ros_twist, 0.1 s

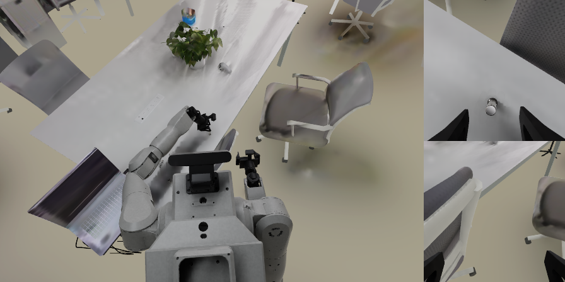R 443 -247 160, 94 0 -35, 1 -100 2, 90. L 679 -41 98, 0 -53 -85, -100 3 -2, 46. Camera -122 -24 1362, 48 -2 -88, -7 -100 -2

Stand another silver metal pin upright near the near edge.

right_twist: {linear: {x: 0.000, y: 0.000, z: 0.000}, angular: {x: 0.00, y: 0.00, z: 0.00}}
right_gripper: {position: 0.089}
left_twist: {linear: {x: -0.024, y: 0.096, z: 0.067}, angular: {x: 0.23, y: -0.36, z: -0.52}}
left_gripper: {position: 0.047}
